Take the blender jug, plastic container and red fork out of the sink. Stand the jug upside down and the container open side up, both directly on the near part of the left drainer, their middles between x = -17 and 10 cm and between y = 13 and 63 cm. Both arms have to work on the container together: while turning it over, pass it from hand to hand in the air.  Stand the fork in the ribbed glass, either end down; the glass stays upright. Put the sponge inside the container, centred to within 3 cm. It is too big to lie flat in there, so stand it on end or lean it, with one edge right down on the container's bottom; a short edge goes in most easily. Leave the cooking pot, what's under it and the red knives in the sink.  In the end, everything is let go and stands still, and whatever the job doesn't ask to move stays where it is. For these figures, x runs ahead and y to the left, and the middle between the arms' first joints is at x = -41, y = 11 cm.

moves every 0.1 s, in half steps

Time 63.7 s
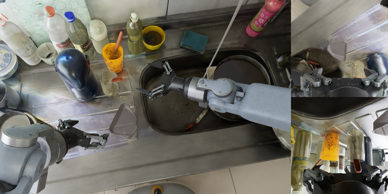C571 R492706340414535537461500408103e623631272 L460681286527588538409512539103e421584173

R565520550495500487500
R544512537497500492500
R544512537499500492500
R552518538497498488500
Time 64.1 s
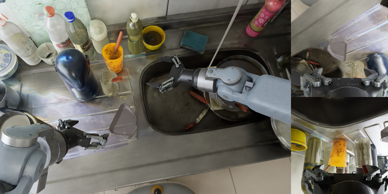C571 R501709346416542534462500407103e625630271 L460681286527588538409512539103e421584173

R566520552496500485500
R544512537497502492500
R544514535499502492500
R552520534495498489500
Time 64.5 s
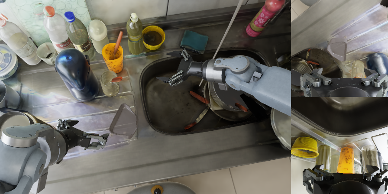C571 R511712352418548532463500407103e625629270 L460681286527588538409512539103e421584173

R567520550496500485500
R544512539499502490500
R542512535499500492500
R550522534495498489500
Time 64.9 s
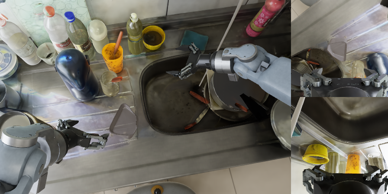C571 R520714359422554530464500407103e624629271 L460681286527588538409512539103e421584173

R567526550496500485500
R544518533497500490500
R544516533497500490500
R552524534495498487500
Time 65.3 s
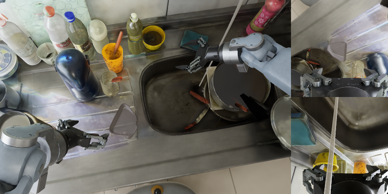C571 R529717366426561527465500406103e621629273 L460681286527588538409512539103e421584173

R565524548496500485500
R544518533497500492500
R544516533497500492500
R554524536495498487500
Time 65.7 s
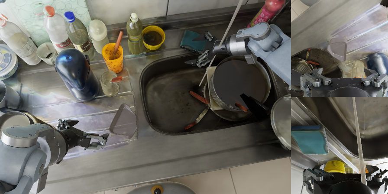C571 R537720371429566525466499406103e618629276 L460681286527588538409512539103e421584173

R567524548496500485500
R546516534499500490500
R544516533499500490500
R543520531495498489500
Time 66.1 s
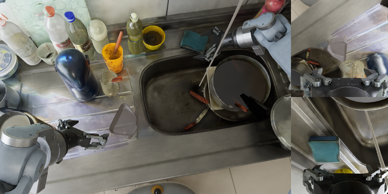C571 R548723378434572522468499405103e613632280 L460681286527588538409512539103e421584173

R548520536497500490500
R543516529499500492500
R528510517499500494500
R520510514499500494500
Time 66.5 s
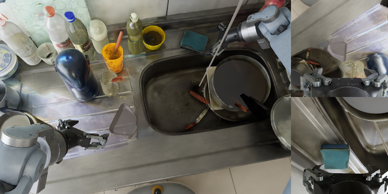C571 R554725383437575521468499405103e609635283 L460681286527588538409512539103e421584173

R519510512
R521512512498500496500
R519510510
R513508510498500496500
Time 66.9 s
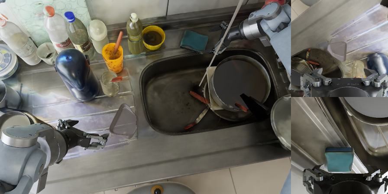C571 R557726385439576520468499405103e607637285 L460681286527588538409512539103e421584173

R511508507
R511508507498498496500
R513508506
R511508507
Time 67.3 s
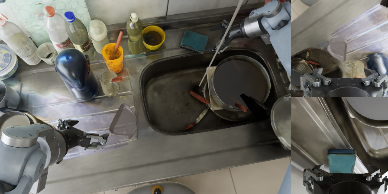C571 R559726387440577519468499405103e606638286 L460681286527588538409512539103e421584173

R507506505
R504506500
hold
hold
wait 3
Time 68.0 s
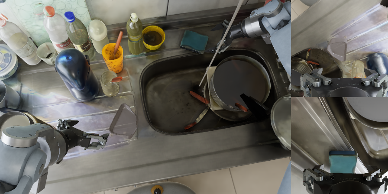C571 R560727387440578519469499405103e605639286 L460681286527588538409512539103e421584173

hold
hold
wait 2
R489510507500500498500
R481520512
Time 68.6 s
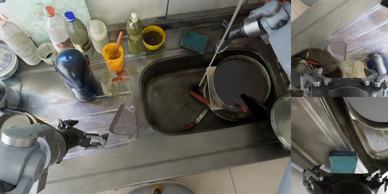C571 R559729387441578519469499405103e604640287 L460681286527588538409512539103e421584173

R474528515
R478526516
R484518512
R487514509
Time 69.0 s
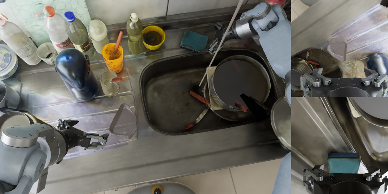C571 R555734389441579518469499405103e600644289 L460681286527588538409512539103e421584173

R489512509
R487512507
R491508507
R493504505
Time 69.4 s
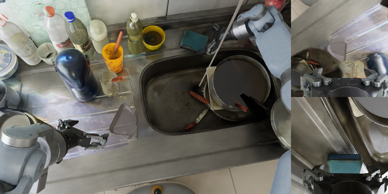C571 R553736390441579518469499405103e599646290 L460681286527588538409512539103e421584173

R493502505
R493504505
R491506505
R493506505
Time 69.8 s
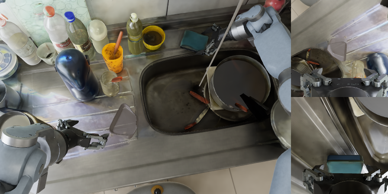C571 R552738390441579518469499405103e598647291 L460681286527588538409512539103e421584173

R493502505
R496498504
R498496504
R498496502
R498496502
R498496502
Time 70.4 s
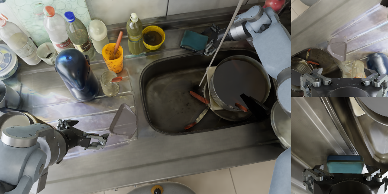C571 R552739390441579519469499405103e597648291 L460681286527588538409512539103e421584173

R500496502
hold
hold
R500498502500500500460
R500500500500500500460
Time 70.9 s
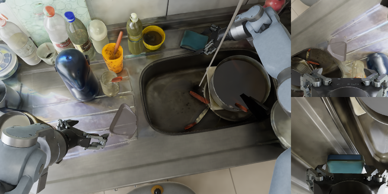C571 R552738391441578519469499405085e597648291 L460681286527588538409512539103e421584173

R500500500500498500460
R498502498500498500460
R500502500500500498460
R498502500500500498460
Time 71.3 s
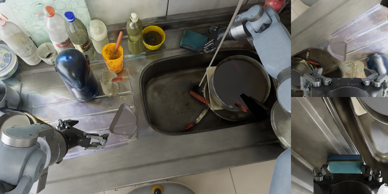C571 R552738391441578519469500405074e597648291 L460681286527588538409512539103e421584173

R498502498500500500460
hold
hold
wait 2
R503480494
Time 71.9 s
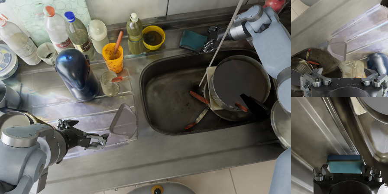C571 R551738390441578519469499405074e598646290 L460681286527588538409512539103e421584173

R503460488
R490438479498504504490
R478430465495506507490
R458430447492508513490
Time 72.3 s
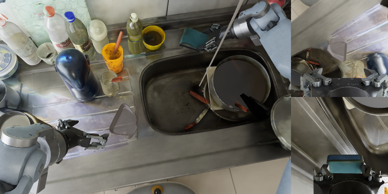C571 R550728387440577519466497406074e603638287 L460681286527588538409512539103e421584173

R445434437490512517490
R439446437490510517490
R440454443492508515490
R448460448492510515490
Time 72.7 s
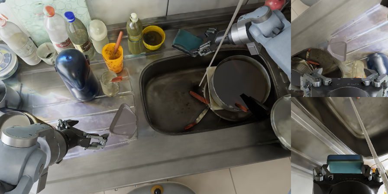C571 R539716375433571521458486410074e613628279 L460681286527588538409512539103e421584173

R466474466495506509490
R466472466495504509490
R458464463495508511490
R451456454492510515490
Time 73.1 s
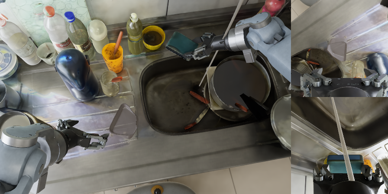C571 R534712369430568522454480413074e618626275 L460681286527588538409512539103e421584173

R464472466495506509490
R468472466495506509490
R460464461495510511490
R455460457494508513490
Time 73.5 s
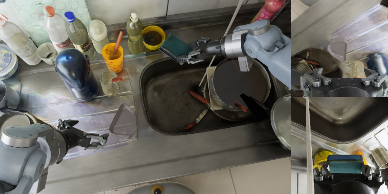C571 R525705360425562524450472418074e623624269 L460681286527588538409512539103e421584173

R453462452492506513490
R457464457493508511490
R473476473472524515490
R487488488449540520490
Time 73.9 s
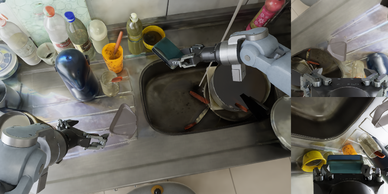C571 R519700354423558525443453432074e626623266 L460681286527588538409512539103e421584173

R500498500431554524490
R500500498420562527490e490484501
R500502498416564527490e484476500
R502502498412566526490
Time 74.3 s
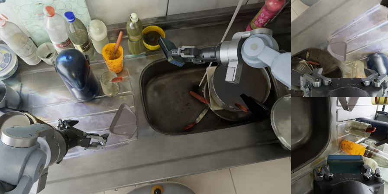C571 R519699354423557527439421495074e625622266 L460681286527588538409512539103e421584173

R500500498408568530490
R500502498402572531490
R500502498398576532490
R502500498396578532490
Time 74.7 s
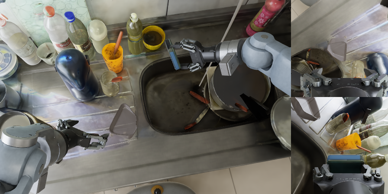C571 R518699354424558528470430564074e624619266 L460681286527588538409512539103e421584173

R500500496406570529490e512518499
R499498494420558527490e516524498
R478500477458532517490
R462504461483514506490
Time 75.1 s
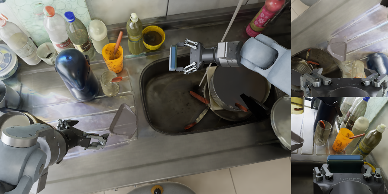C571 R517700352425560528506465593074e626622265 L460681286527588538409512539103e421584173

R448504444490508503490
R448500442492508503490
R450502444492508503490
R450502444489508505490
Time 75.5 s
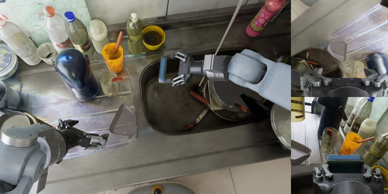C571 R509701342425560529513471595074e626621265 L460681286527588538409512539103e421584173

R448502444489508505490
R445504439490508503490
R462502459494504501490
R462500459496504502490e499508508
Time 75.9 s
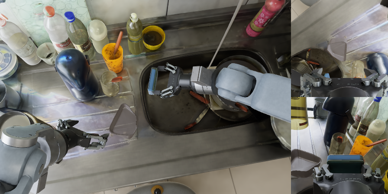C571 R499703332426561530520478595074e624620266 L460681286527588538409512539103e421584173

R457502457492510503490e495510509
R445506435487508505490
R465506458494504501490
R464504460494504501490
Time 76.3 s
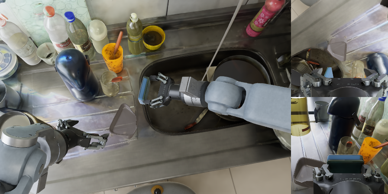C571 R492703324427561531527484595074e623621268 L460681286527588538409512539103e421584173

R457506455492510503490
R445508437490508503490
R465506456494504501490
R466504462494504501490
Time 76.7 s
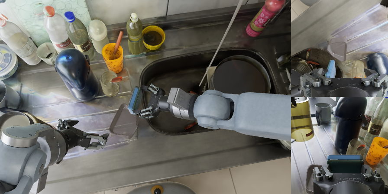C571 R484705315428562532533490594074e618620271 L460681286527588538409512539103e421584173

R464504464492508503490
R461504455494504503490e477508522
R470502464496504502490
R479502475
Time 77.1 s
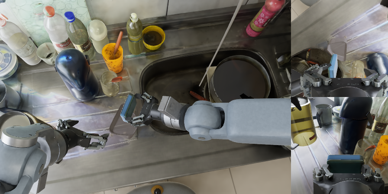C571 R478706309429562532537495593074e614621275 L460681286527588538409512539103e421584173

R480500480496502502490
R483500486
R484500484498502502490
R485500486
